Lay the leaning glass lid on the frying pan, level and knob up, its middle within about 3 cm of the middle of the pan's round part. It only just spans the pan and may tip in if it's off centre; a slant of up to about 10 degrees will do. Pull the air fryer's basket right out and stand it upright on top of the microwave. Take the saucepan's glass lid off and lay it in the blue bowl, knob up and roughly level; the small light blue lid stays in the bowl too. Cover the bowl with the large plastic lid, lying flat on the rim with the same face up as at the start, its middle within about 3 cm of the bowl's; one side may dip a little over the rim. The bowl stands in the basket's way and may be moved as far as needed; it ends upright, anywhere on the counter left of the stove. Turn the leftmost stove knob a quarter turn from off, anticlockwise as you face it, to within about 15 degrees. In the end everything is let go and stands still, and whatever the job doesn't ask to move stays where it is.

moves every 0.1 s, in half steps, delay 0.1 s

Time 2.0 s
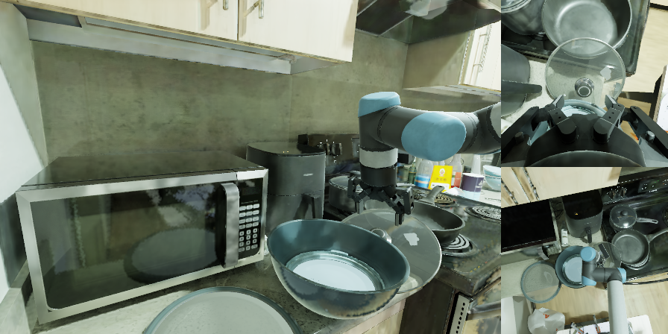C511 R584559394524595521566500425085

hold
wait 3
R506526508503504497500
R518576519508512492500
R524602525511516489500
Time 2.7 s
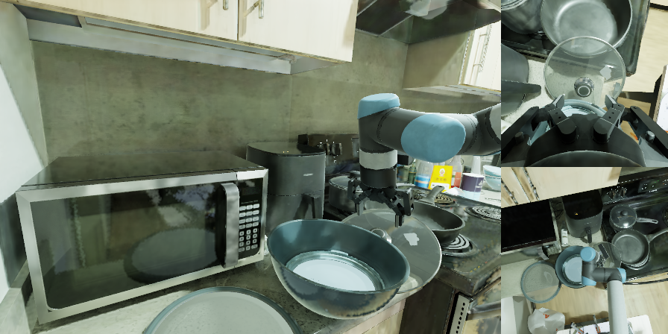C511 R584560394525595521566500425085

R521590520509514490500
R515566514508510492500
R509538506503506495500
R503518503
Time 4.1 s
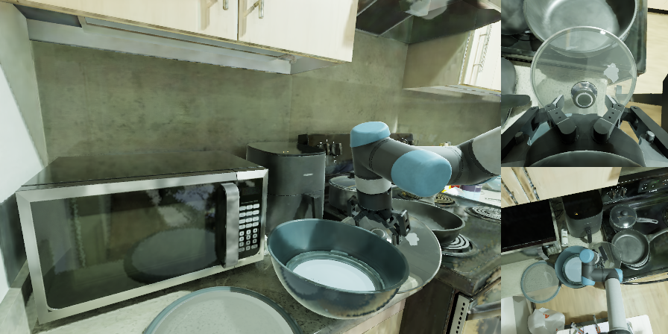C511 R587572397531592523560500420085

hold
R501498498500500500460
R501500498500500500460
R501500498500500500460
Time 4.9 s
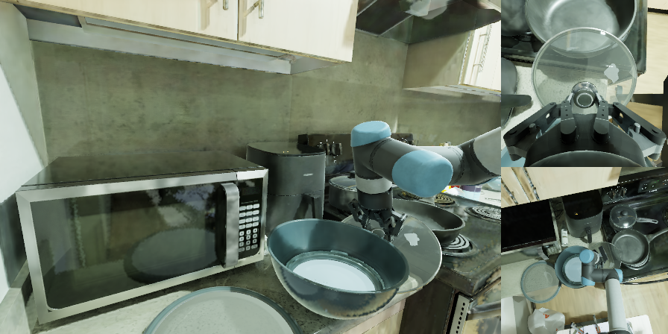C511 R587572397531592524560500420043

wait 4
R517486513
R535472524
R559442541497500503490
R577416554494500507490
R585392560491500512490
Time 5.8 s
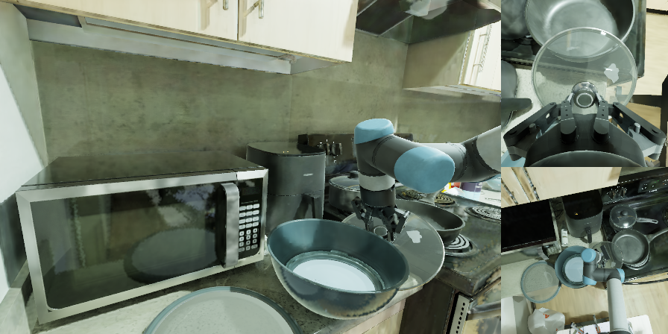C511 R590570399530592523560500420043

R589374563487500517490
R589364563487500519490
R587358561486500523490
R566386547489500518490
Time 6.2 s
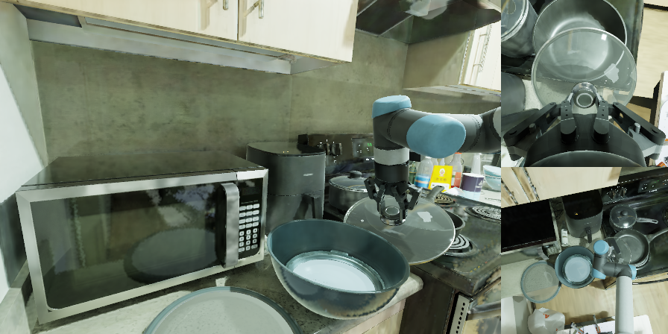C511 R600557406525595517561499420043

R547418533492500512490
R528448520498500508490
R515470512
R508482508
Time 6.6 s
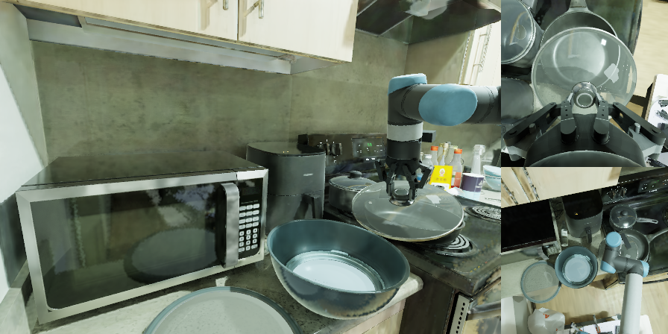C511 R607547410519597513561499421043

R505488505
R503490505
R501494502
R501496502
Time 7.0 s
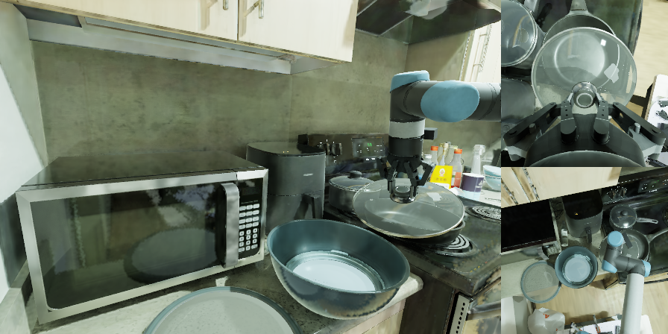C511 R607545411518597514561500421043

hold
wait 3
R513506512495500503490
R547518542482500514490
R595532577469498531490
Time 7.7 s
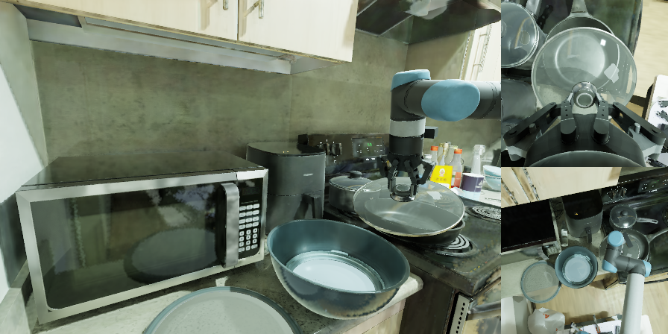C511 R608544412518597514561500420043

R641544606458500547490
R668548614458500557490
R654542596465502553490
R615532566477502539490
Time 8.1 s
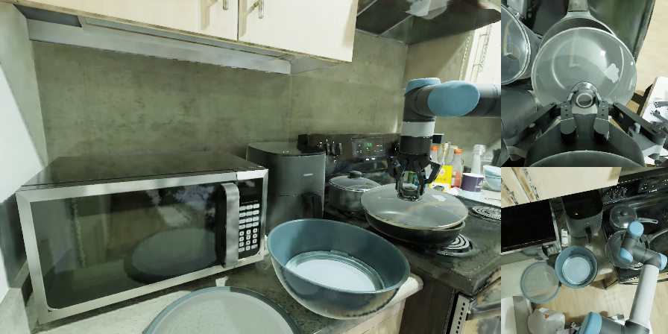C511 R622548423502600500561498421043

R573522538487502525490
R538514519492502514490
R518510509496500507490
R508508502
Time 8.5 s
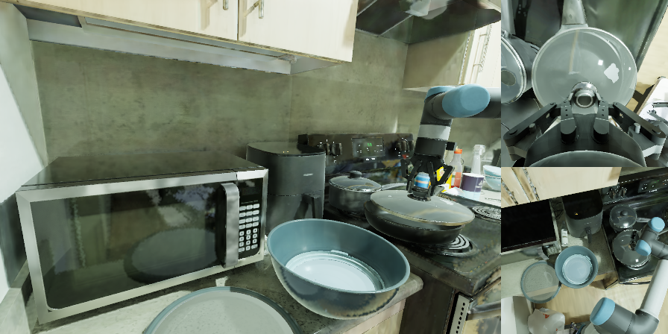C511 R633550429490599493561501420043

R504508501
R500508500
R500506500
hold
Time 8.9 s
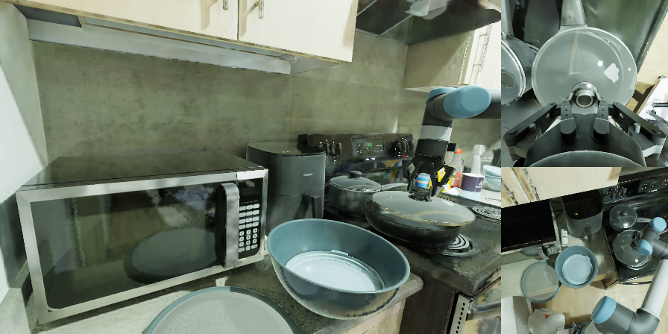C511 R634551429488599492561501421043

hold
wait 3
R495508509
R487526524
R483536533
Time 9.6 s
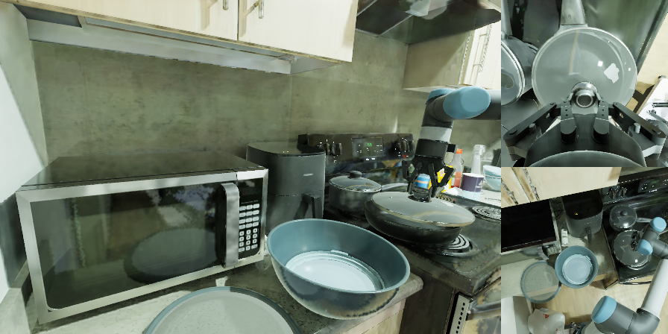C511 R634552429488599492561501421043

R486532529
R488524522
R492514514
R496508507
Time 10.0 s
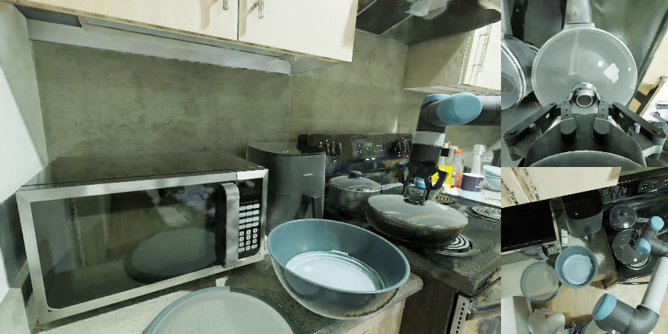C511 R632556433488599492561500421043

R497504505
R497502503
hold
hold
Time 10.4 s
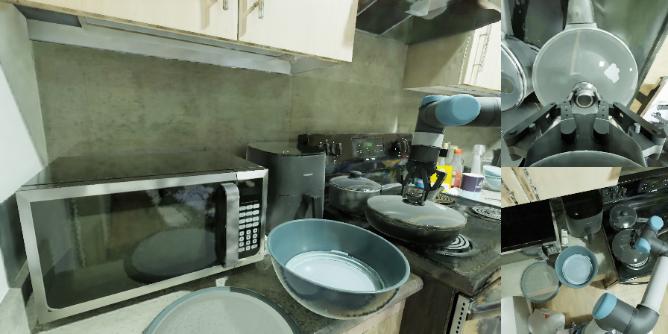C511 R632556433488599492561501421043

hold
hold
hold
R501500498500500500514
R501500498500500500511
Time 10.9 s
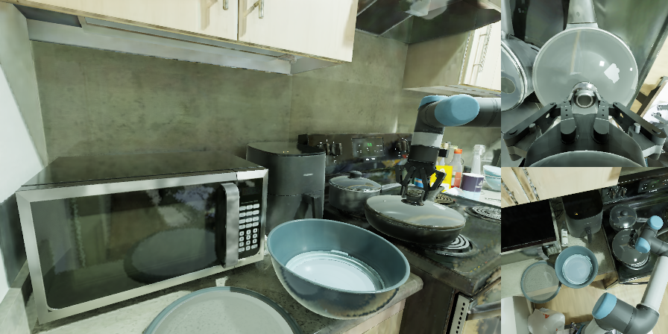C511 R632556433488599492561501421043

R501500498500500500511
R501500498500500500511
R501500498500500500507
hold
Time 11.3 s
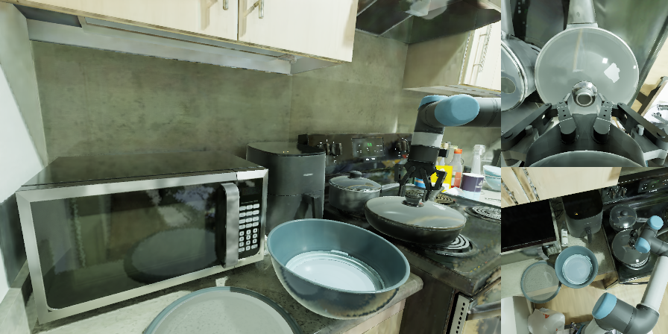C511 R632556434488599492561501421054

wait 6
R499476502
R497452503
R481420516
R466394528
R450376540
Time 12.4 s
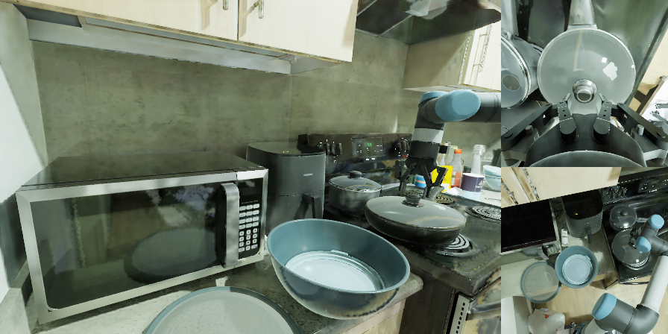C511 R631552434488599492561501421054

R437370549
R448400540
R461432529
R477464517
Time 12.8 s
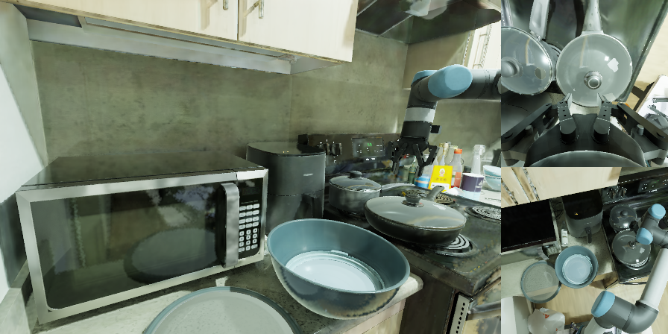C511 R625537438488599492561501421054

R487484511
R492496506
R495500505
R495504503
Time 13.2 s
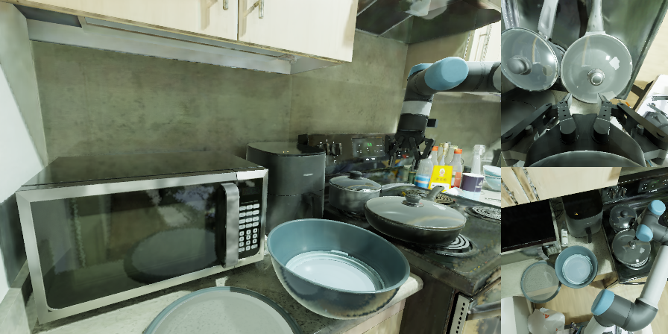C511 R623533440488599492561501421054

R498504501
hold
hold
hold
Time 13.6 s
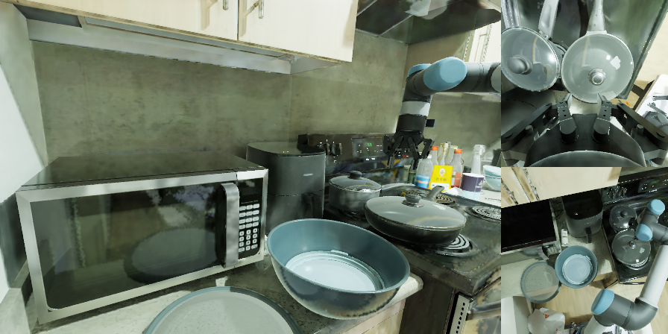C511 R623534440488599492561501421054

hold
R501502504
R499504512504496501500
R495508528510492503500
R489512547519486505500
R482516566528480505500
R477520585535474507500
R471522600544468508500
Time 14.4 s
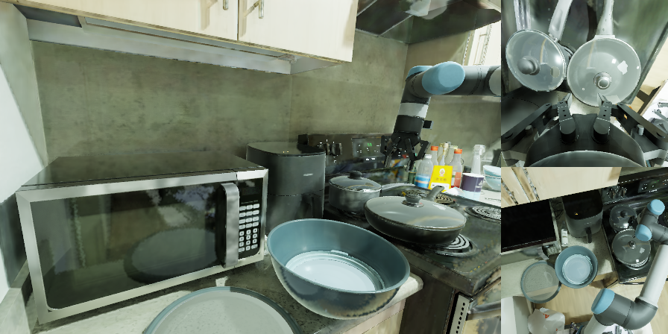C511 R622535445487599498564507424054

R465522613550464507500
R461520620556458507500
R456514625563454505500
R451508628568450502500
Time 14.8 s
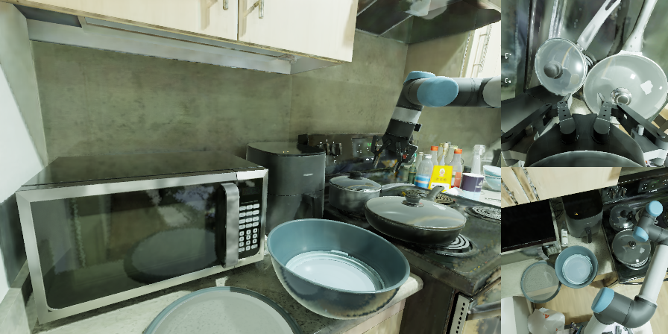C511 R618537458483597516574523437054

R446500624573446499500
R441492619576444496500
R437484609579442492500
R434478598580440488500
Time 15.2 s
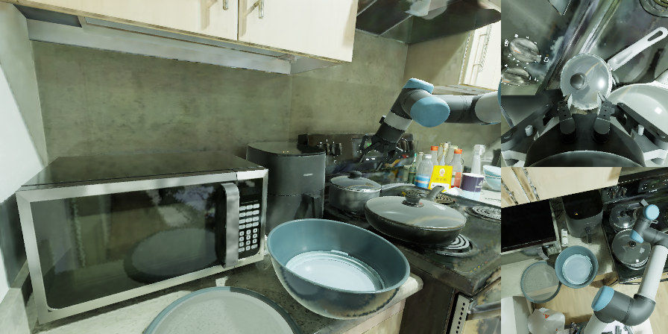C511 R612537474477589539585539464054

R431472585581440485500
R429466570582442481500
R429462555580444478500
R429460539579446476500
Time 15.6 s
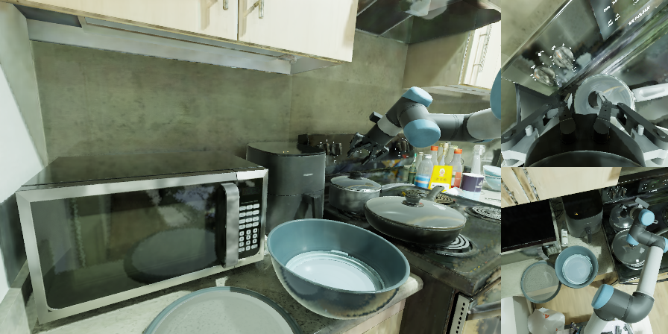C511 R604534485469573560592540499054

R431460525577450475500
R433462511573454476500
R437464502569458475500
R442468493562464477500
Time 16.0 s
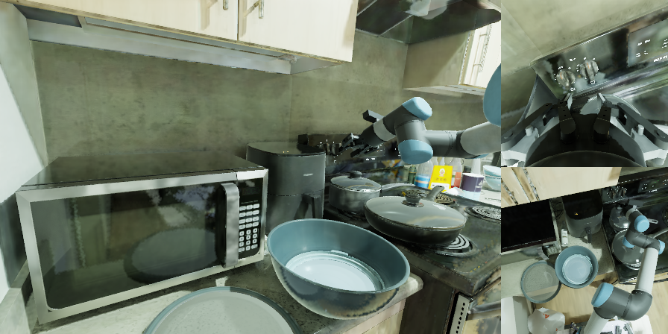C511 R596529489460555574592526530054

R449472488556468478500
R457478484546474481500
R465484484538480483500
R475490487526486488500
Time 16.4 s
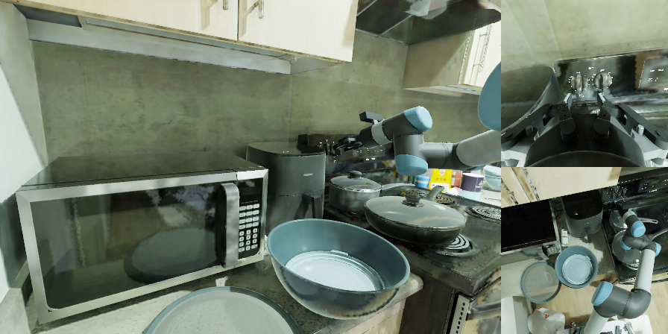C511 R590525488454540579588509547054

R484494491517490492500
R491498494509494496500
R495500497
R499502498
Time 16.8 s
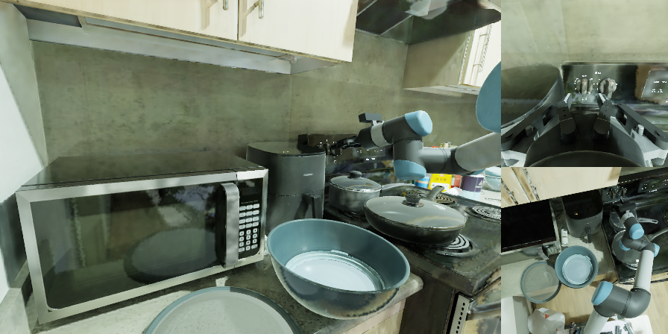C511 R587523487452535580586501551054

hold
R500504500
hold
hold
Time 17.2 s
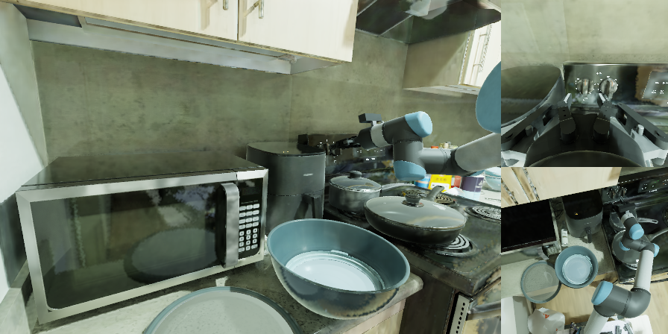C511 R587524487451534580585500552054

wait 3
R490508522
R464522563
R451530582
R455524573
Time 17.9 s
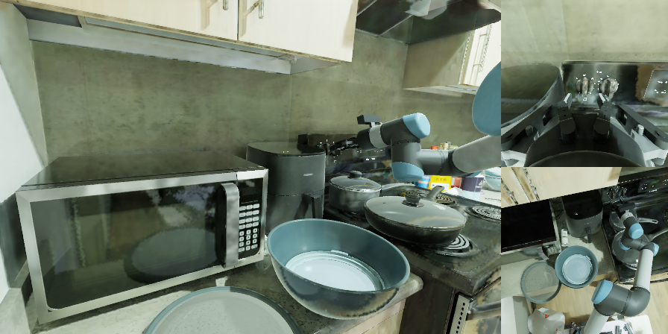C511 R586525489451534580586500552054

R466516551
R480508530
R488500513
R494498507
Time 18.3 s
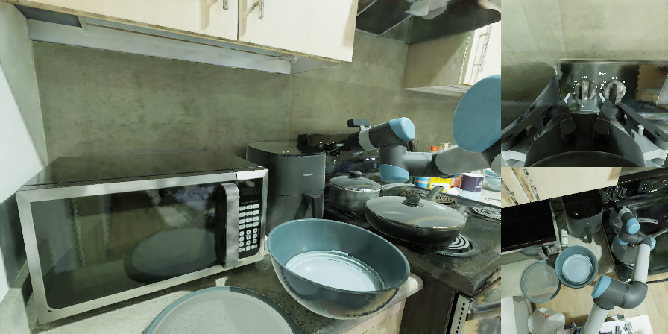C511 R582528496451535580586501552054

R495496503
R498494501
R498496501
hold
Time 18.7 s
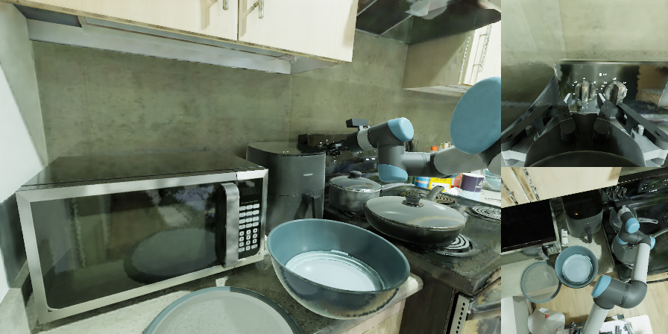C511 R581528497451534580586500552054

hold
hold
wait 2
R501500498500500500464
R501500498500500500464
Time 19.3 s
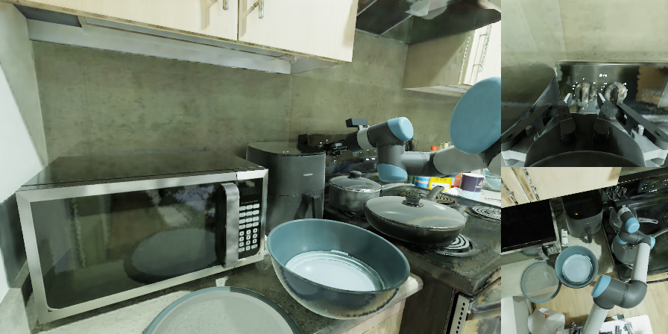C511 R581528497451534580586500552054

R501500498500500500464
hold
R501500498500500500479
R502500499500500500494
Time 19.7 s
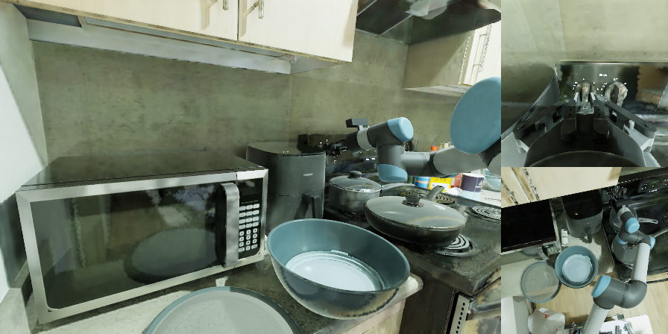C511 R581528497451534580586500552020

R500498500
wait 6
R500496500514492477500
R500498500527482455500
R500498500548468422500
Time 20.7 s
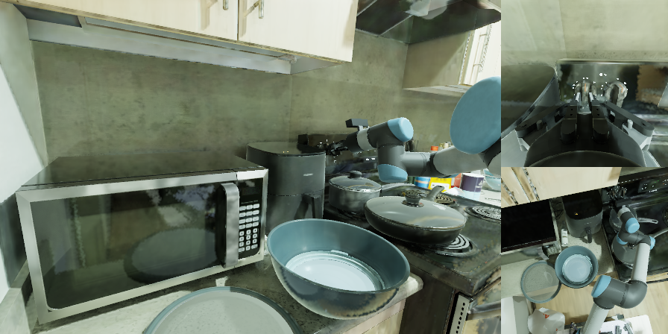C511 R581528497451535580585498553017

R500498500563456397500
R500498500575448377500
R498498499582442365500
R498498499584440359500
